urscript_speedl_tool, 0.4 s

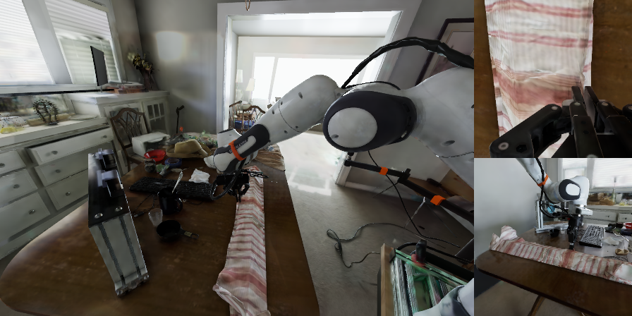R 49 538 635, 24 97 -6, -96 24 11, 9. Camera 588, 3 44 90, 100 -7 0

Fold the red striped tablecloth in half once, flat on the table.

speedl(in_tool([0.000, 0.014, 0.031, 0.01, 0.00, 0.00]), a=5)
rq_move(255)
